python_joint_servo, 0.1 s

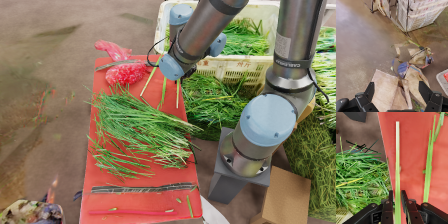R joints -116 -107 -139 -24 88 -128, 282 -649 375, -1 0 -100, 98 21 0, 19. L joints -47 -53 -110 -86 72 41, 369 411 854, 49 -1 -87, -2 -100 -1, 87. Camera 150 -2 1120, 15 -54 -83, -96 -27 1
right.servo_j([-2.018, -1.864, -2.435, -0.418, 1.540, -2.238])
right.gripper.move(0.019)
left.servo_j([-0.813, -0.924, -1.913, -1.504, 1.255, 0.715])
left.gripper.move(0.087)

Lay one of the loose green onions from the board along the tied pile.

right.gripper.move(0.018)
